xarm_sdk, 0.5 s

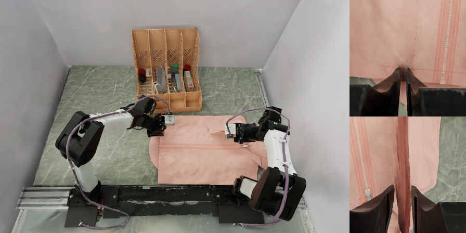R 256 -322 107, 43 46 -78, 88 -2 48, 24. L 286 22 38, 3 -73 -69, -100 -5 1, 6. Camera -169 -1 947, 52 -3 -86, -1 -100 3
right.set_servo_cartesian([256.4, -322.3, 107.0, 148.5, -24.3, 102.9])
right.set_gripper_position(236)
left.set_servo_cartesian([286.0, 21.9, 37.9, 179.2, -46.6, -86.3])
left.set_gripper_position(62)

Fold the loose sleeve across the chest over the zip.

right.set_servo_cartesian([231.6, -324.6, 85.2, 150.2, -26.8, 96.6])
right.set_gripper_position(850)
left.set_servo_cartesian([287.8, 22.3, 38.2, 179.6, -45.9, -86.0])
left.set_gripper_position(0)
